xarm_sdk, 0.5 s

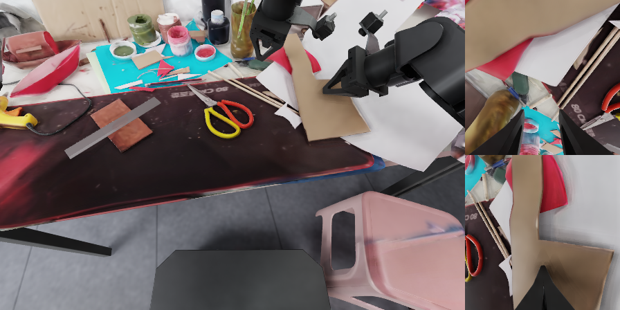R 560 -178 55, 39 48 -79, 16 -88 -45, 0. L 644 -43 91, 21 11 -97, -93 35 -16, 38. Base. Camera 215 29 364, 51 -1 -86, -1 -100 0
right.set_servo_cartesian([560.0, -178.2, 55.2, -150.3, -24.7, -2.8])
right.set_gripper_position(0)
left.set_servo_cartesian([643.7, -43.4, 91.0, -170.9, 10.2, -108.9])
left.set_gripper_position(325)
base.move(0.0, 0.0, 0.0)

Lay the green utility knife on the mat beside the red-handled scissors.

left.set_servo_cartesian([678.3, -41.3, 76.4, -170.0, 9.0, -107.8])
left.set_gripper_position(332)
